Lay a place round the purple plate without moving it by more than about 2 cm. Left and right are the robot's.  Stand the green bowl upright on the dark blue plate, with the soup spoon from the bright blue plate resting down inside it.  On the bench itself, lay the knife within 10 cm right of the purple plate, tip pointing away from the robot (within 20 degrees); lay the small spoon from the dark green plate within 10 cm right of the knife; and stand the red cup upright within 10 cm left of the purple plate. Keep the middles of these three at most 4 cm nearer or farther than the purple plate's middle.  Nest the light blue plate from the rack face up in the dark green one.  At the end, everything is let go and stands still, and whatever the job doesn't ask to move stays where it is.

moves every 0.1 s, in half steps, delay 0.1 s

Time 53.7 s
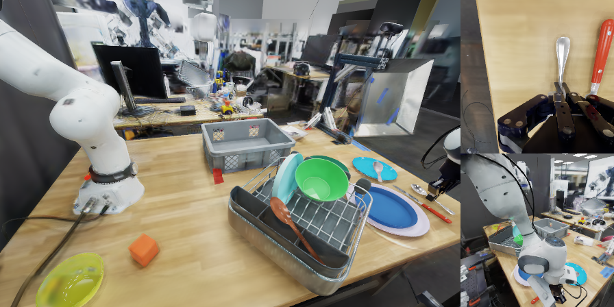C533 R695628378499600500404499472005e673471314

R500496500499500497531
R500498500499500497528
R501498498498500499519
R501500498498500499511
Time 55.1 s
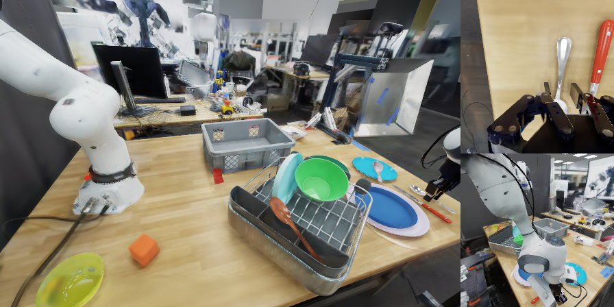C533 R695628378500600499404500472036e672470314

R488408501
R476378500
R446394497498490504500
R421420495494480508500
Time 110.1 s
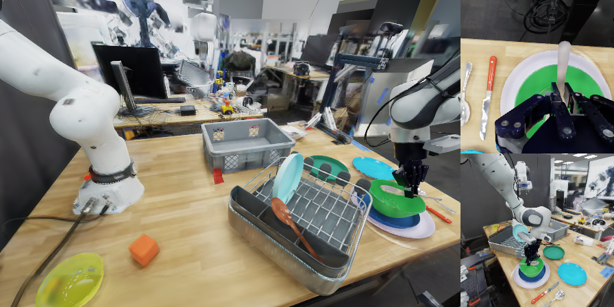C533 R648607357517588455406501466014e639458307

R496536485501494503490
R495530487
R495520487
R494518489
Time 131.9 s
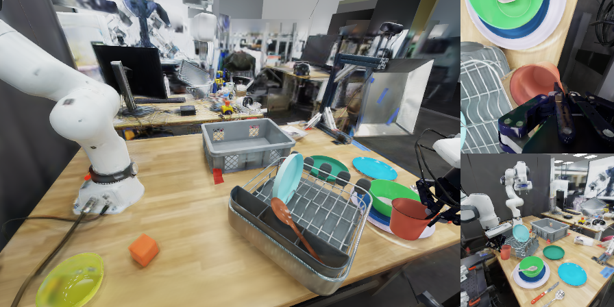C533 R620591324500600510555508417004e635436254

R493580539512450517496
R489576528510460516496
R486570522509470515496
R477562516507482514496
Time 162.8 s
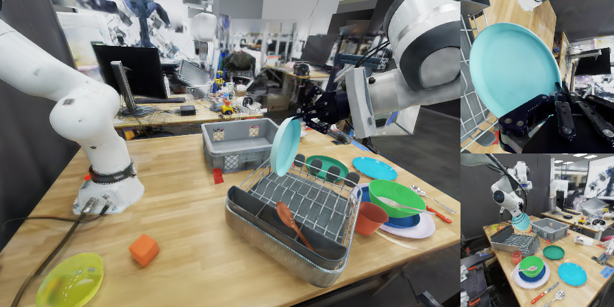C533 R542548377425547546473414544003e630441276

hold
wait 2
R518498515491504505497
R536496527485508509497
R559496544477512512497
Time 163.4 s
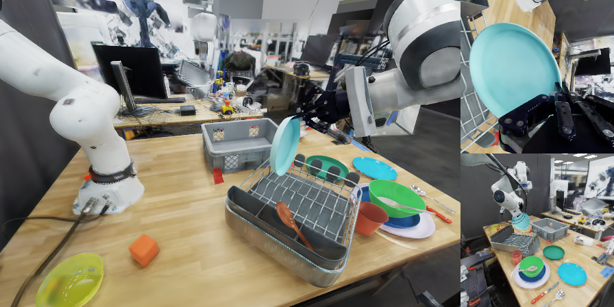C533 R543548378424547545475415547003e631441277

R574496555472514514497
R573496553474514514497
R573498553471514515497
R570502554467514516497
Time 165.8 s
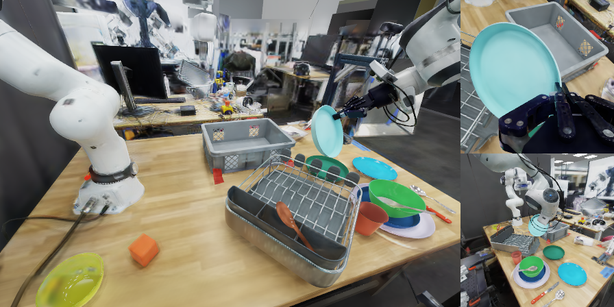C533 R599563418429564529530491595003e639454302

R549550542463522503497
R555558543459526503497
R561564545455528502497
R561570541456530500497
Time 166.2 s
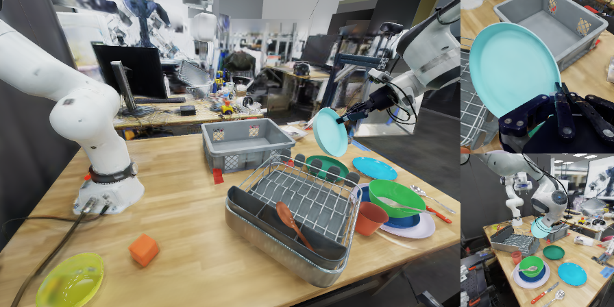C533 R607570422432569525542509590003e639459308

R557570539456530500497
R553570533457532498497
R550570529456532495497
R547568526456532495497
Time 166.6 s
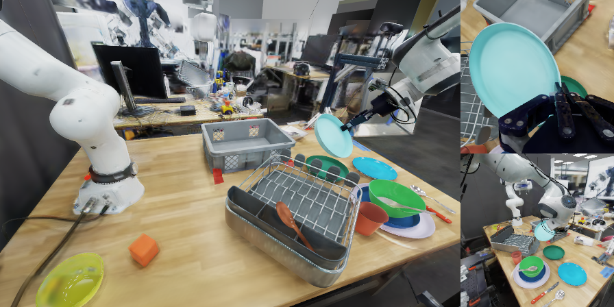C533 R616580425437575519556527578003e639466314

R545568523459532494497
R542568519459534493497
R540568514459534493497
R535566509460536491497
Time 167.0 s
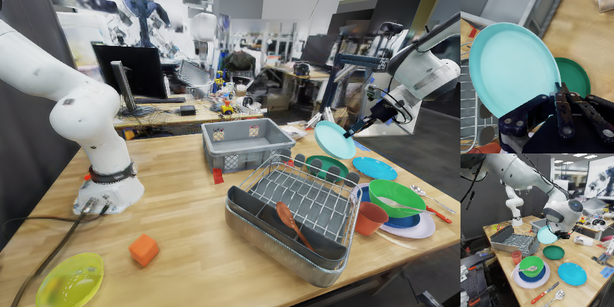C533 R624589426443581513570540560003e639473319

R532566506461536489497
R528566502464536488497
R523564497465536486497
R520564494465536484497
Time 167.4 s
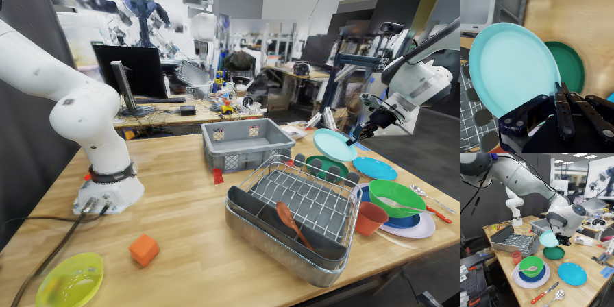C533 R629599425449586508582545536003e637479322

R517562492465536484497
R512560492469534486497
R510556493474530486497
R506548496479524488497
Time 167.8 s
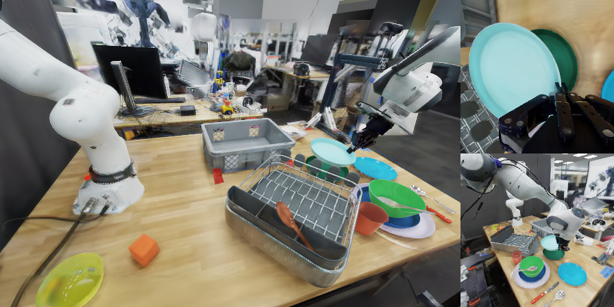C533 R632607423457590502589543513003e635484323

R504532500486516492497
R502526505492508494497
R501522507
R501522507
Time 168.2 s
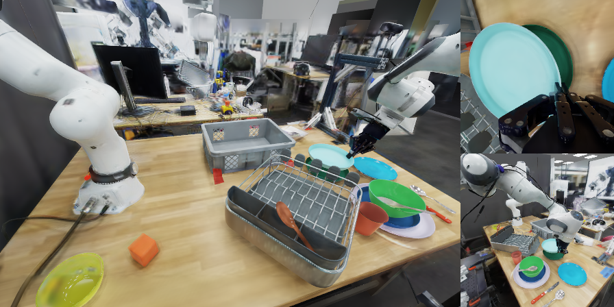C533 R632612422460592500592540504003e633487324

R501524507
R501524507
R500524509
R500520509
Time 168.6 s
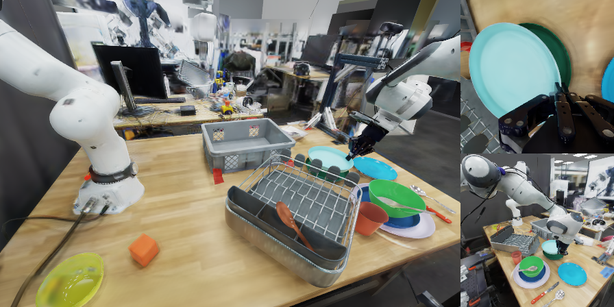C533 R633614421461592499592539504003e633489325

R499516511
R499510511
R499506513
R499504513
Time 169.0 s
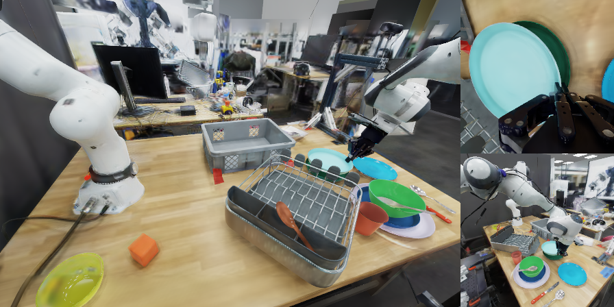C533 R633616421461592498592539504003e632490325

R499502513
R499504513
R498504510
R497504507
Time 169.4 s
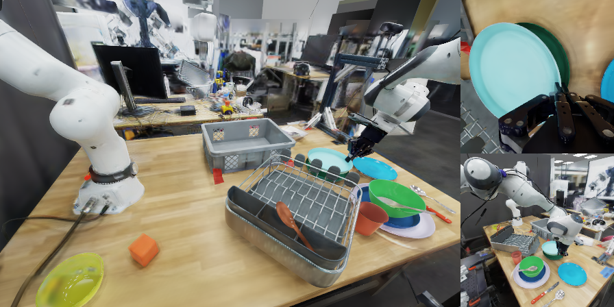C533 R633616422461592499592539504003e632491326

R498502505
hold
hold
hold
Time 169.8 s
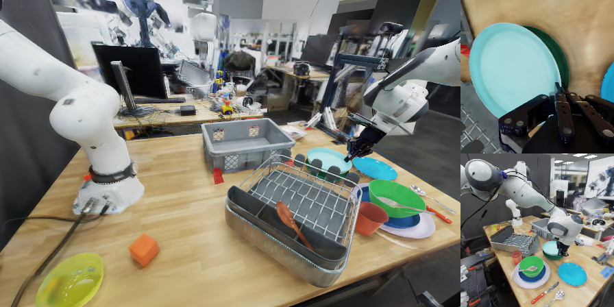C533 R633617423461592499592539504003e632492326

R499498497
R499498497
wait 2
R501510498
R503518499501498503497
R503526499
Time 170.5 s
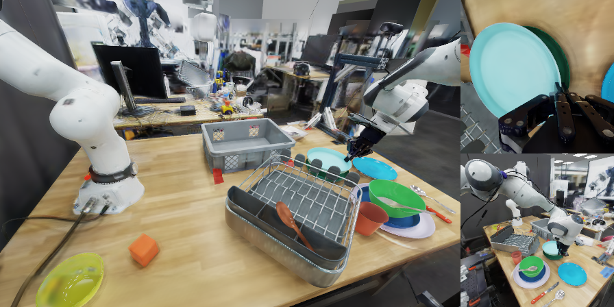C533 R632617423460592499592540504003e632493326

R504528502
R503522503
R502520505
R499518506
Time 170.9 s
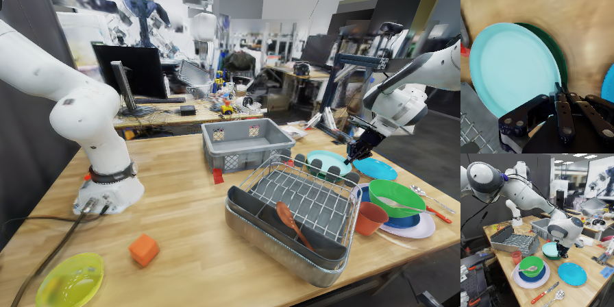C533 R633620422460592498592540504003e633495327

R499520506
R499520506
R499516506
R499510506
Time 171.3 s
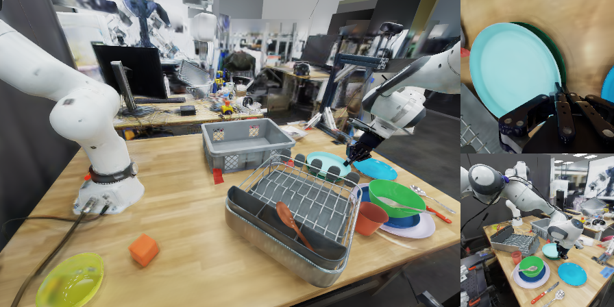C533 R633623422460592498592540504003e633496327

R499506508
R499502508
R498502505
R498502504
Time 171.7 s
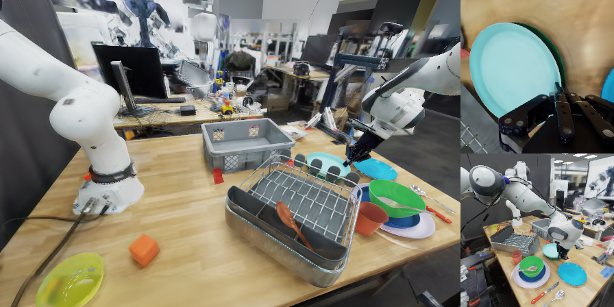C533 R633623423460591498591540505003e633497327

R499504502
hold
hold
hold
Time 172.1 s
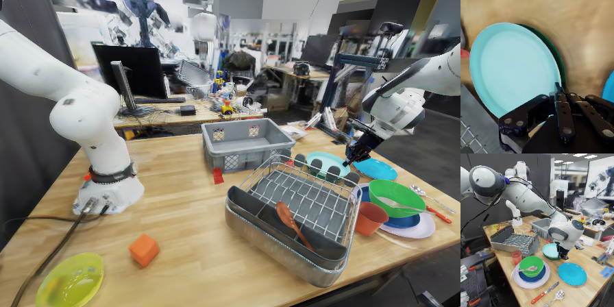C533 R633623423459591499591541505003e634497328

hold
hold
hold
R503500499500500500515
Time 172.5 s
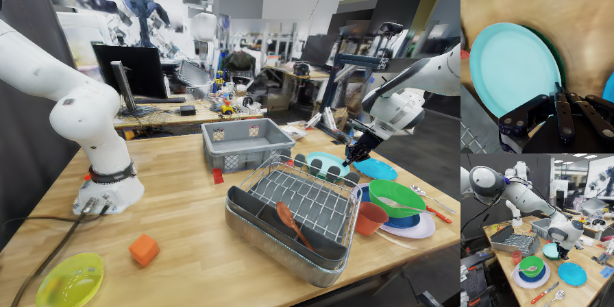C533 R633623423459591499591541505003e634497328

R503500499500500500515
R503500499500500500513
R504504495498502499505
R506506492
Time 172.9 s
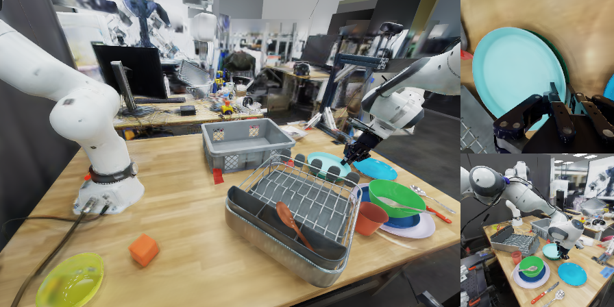C533 R632623424459591500591541505018e634497328

R506506492
R506506492
R503506493
R503506493
R503506493
R503506493
R512482492
R523460493
R531418485498500499540
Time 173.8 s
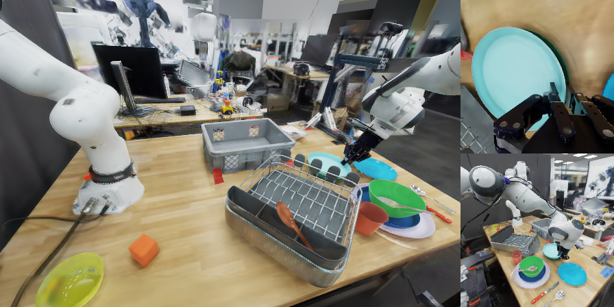C533 R634622424459591500591541505017e634496327

R532378477497500501540
R519344467497498501539
R506326457497498503530
R491364456497498503522
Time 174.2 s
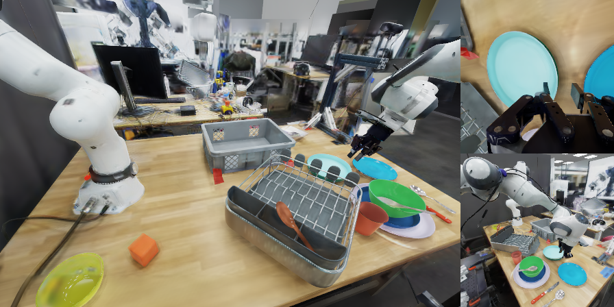C533 R640608425460592501591540504047e635488325

R486392454495498502513
R486416454494498499505
R490444460494498499500
R491460467494498499500
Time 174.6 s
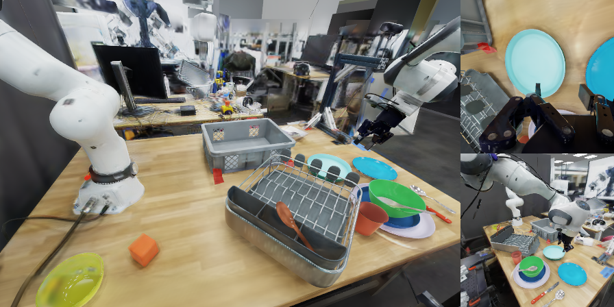C533 R639596422459591501591541505060e634479321

R491470472
R493476477
R492476479
R491474481
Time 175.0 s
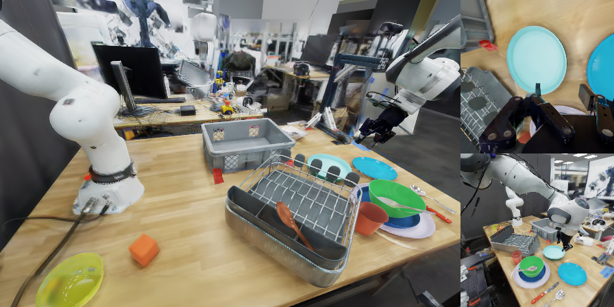C533 R639595420459591500591541505060e634477320

R491474485
R493480490
R496490494
hold
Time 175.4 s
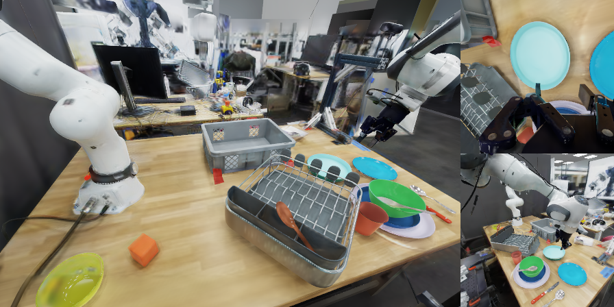C533 R638591418459591499591541505060e633475319

R503504499
R504506502
R503504503
R502504505
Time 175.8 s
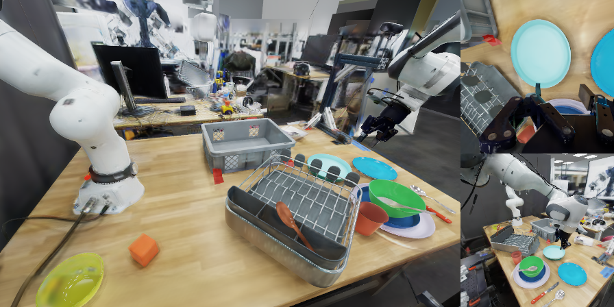C533 R638592418459591499591541504060e633474318

R502504505
R502504505
R502504505
R502504505
R502502505
R502502505
R502502505
R502502505
R502504505
R502502505
R500502504
R500502504
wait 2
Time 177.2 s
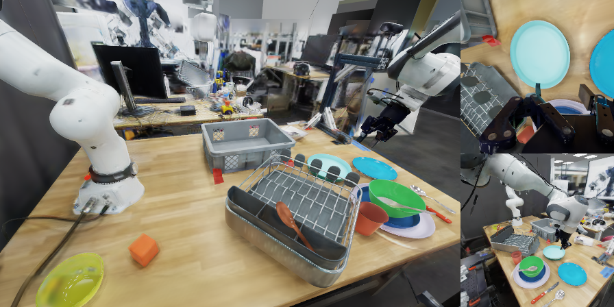C533 R638592418459591499591541505060e633475318

hold
hold
hold
hold
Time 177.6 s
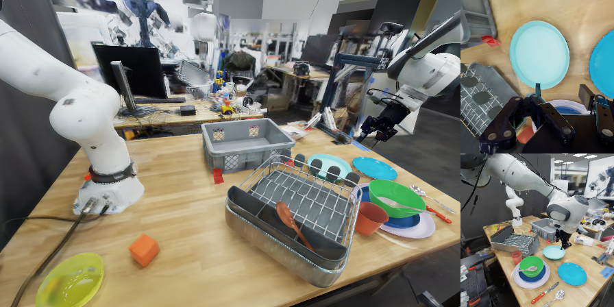C533 R639592418459591499591541505060e633475319

hold
hold
hold
hold
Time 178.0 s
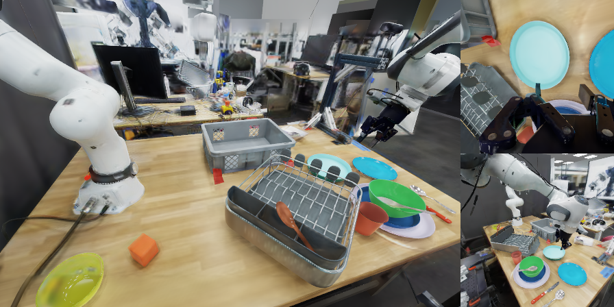C533 R639592418459591499591541505060e633475319

hold
hold
hold
hold
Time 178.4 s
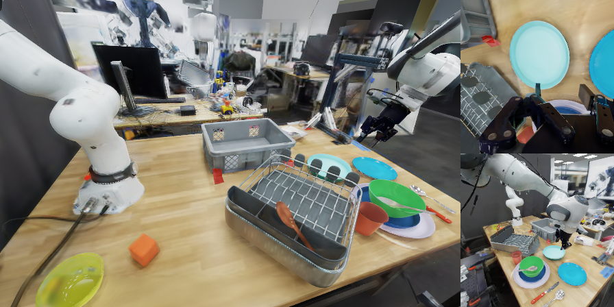C533 R639592418459591499591541505060e633475319

done
